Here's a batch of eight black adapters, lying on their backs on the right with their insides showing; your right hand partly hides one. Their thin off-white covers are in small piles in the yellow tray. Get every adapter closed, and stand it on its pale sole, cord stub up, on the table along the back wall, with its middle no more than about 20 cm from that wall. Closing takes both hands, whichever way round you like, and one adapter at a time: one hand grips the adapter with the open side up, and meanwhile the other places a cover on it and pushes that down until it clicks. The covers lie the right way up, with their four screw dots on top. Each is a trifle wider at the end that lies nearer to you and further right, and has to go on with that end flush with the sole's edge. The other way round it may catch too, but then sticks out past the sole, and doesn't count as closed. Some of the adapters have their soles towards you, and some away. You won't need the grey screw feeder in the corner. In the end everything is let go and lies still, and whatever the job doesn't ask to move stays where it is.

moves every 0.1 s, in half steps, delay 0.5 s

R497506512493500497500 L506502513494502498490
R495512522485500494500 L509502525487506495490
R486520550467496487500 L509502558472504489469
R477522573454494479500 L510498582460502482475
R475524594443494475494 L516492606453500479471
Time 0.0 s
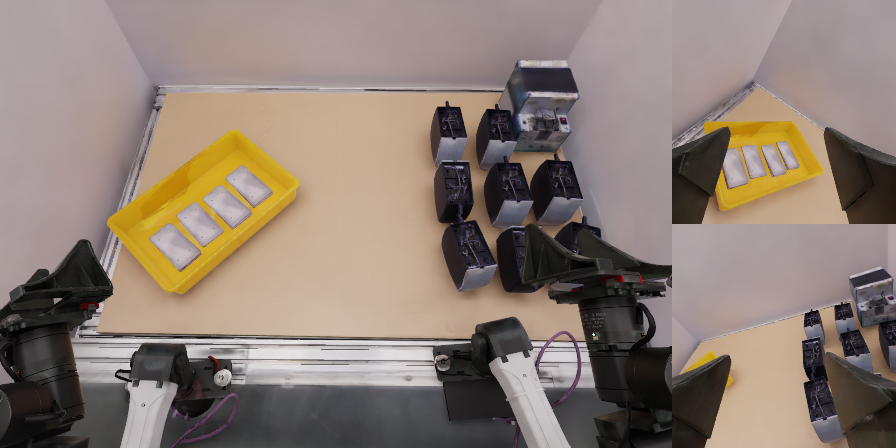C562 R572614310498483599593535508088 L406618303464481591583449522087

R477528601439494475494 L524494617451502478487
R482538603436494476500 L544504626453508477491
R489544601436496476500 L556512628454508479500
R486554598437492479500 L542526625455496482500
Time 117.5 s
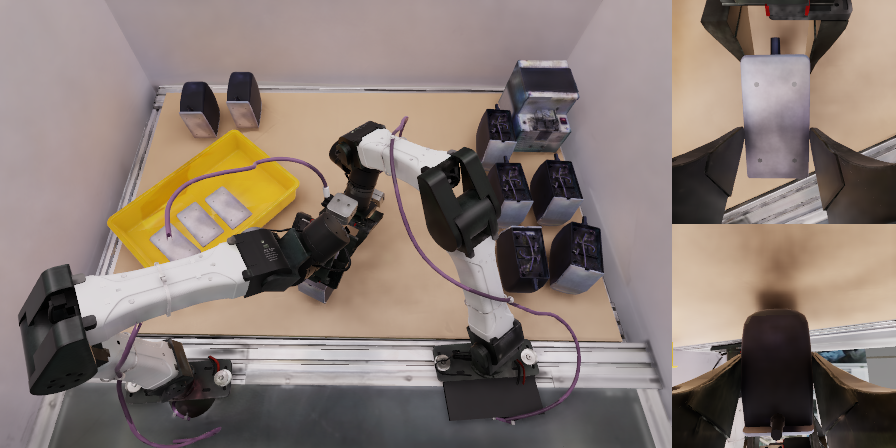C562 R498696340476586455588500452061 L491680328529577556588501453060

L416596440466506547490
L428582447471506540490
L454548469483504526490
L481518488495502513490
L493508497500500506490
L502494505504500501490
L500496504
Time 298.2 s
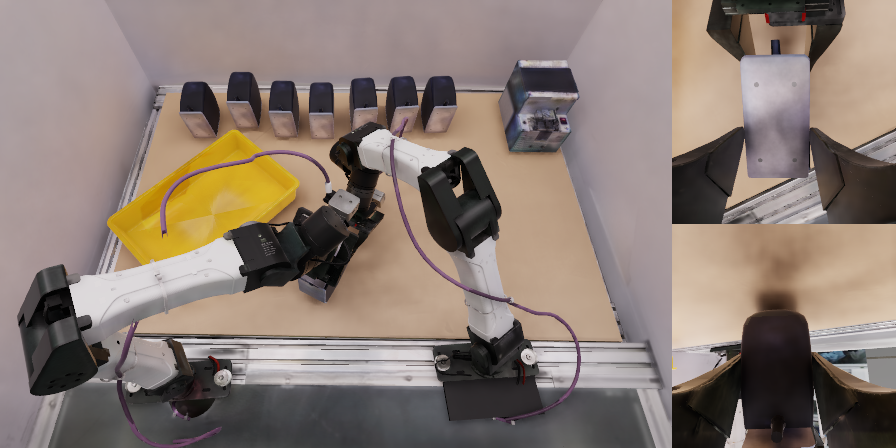C562 R499696340476586455588499452061 L491678329530578555586502450060

L499508502
L500512500499500502490
L500512500
L499514502
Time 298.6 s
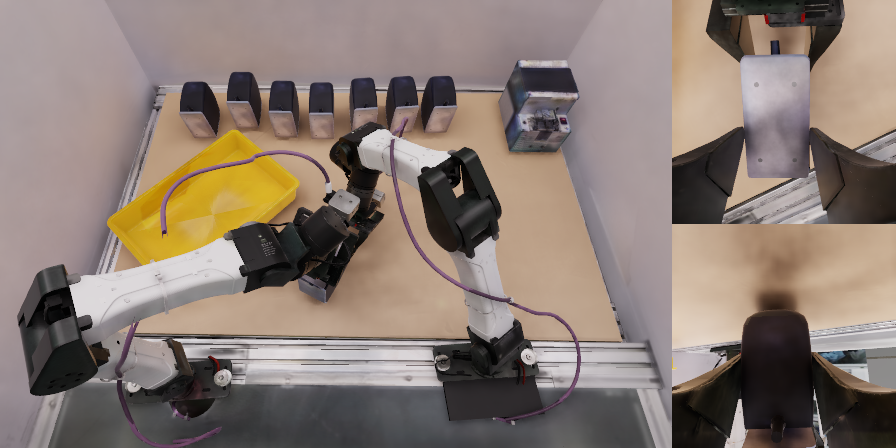C562 R499696340476586455588499452061 L492678329530578555586501450060

L494518500500500506490
L489524496496500509490
L476538486491502516490
L464554477487502523490
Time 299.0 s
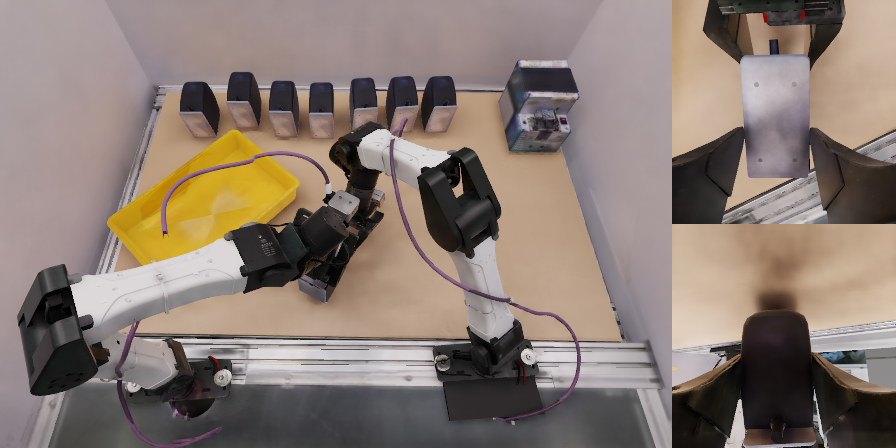C562 R499696340477586455588499452061 L492678329531578554586501450060

L450572465479504530490
L435590452473504541490
L422604443466504547490
L410618434461504553490
L407622432460504555490
L404624429460504557490
L404620429460506557490
L404618429460506557490
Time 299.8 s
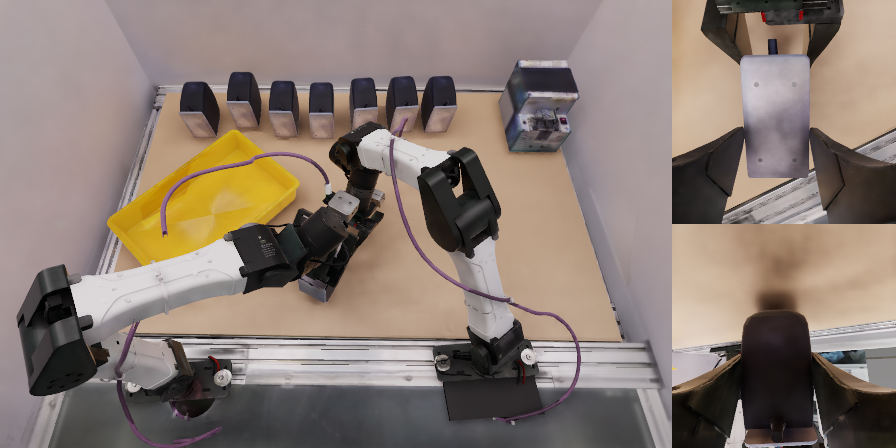C562 R499696340477586455588499452061 L492679329531578554586500449060

L404608429460508555490
L404610429460508555490
L417594438467508549490
L428580447472506543490
L453548468484506528490
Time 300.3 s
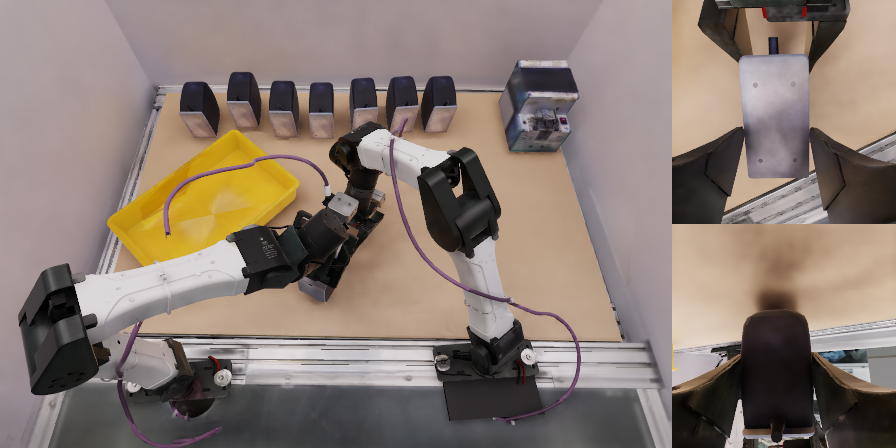C562 R499696340477586455587498451061 L492680329531578554587500451061

L478518489495504513490
L490508498499502508490
L500496506503502503490
L499498504
L499498504
L499498504502502505514
L499498504502502505509
L499498504502502505507
L499496504
L499494502
L499492502
L499492502
